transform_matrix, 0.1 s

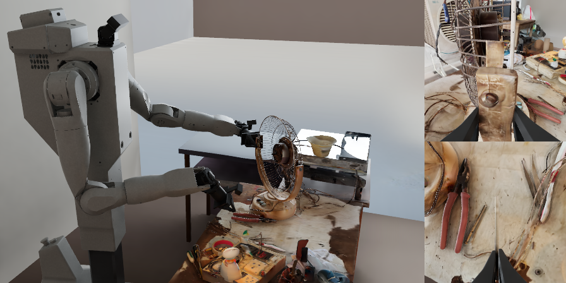R 588 -14 118, 57 24 -79, -1 -95 -30, 3. L 688 401 261, 47 -87 -12, -88 -48 0, 31. Base. Head 5 46. Camera 670 -1631 1019, -10 93 -34, 99 10 0
right matrix: 0.825 -0.014 0.565 0.588 -0.182 -0.953 0.241 -0.014 0.535 -0.302 -0.789 0.118; gripper: 0.003
left matrix: 0.055 -0.879 0.474 0.688 -0.102 -0.477 -0.873 0.401 0.993 -0.001 -0.116 0.261; gripper: 0.031
base: 0.000 0.000 0.000
head: 0.085 0.808

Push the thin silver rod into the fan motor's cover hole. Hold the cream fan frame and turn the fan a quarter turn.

right matrix: 0.832 0.026 0.554 0.587 -0.157 -0.947 0.280 -0.002 0.532 -0.320 -0.784 0.125; gripper: 0.000
left gripper: 0.000
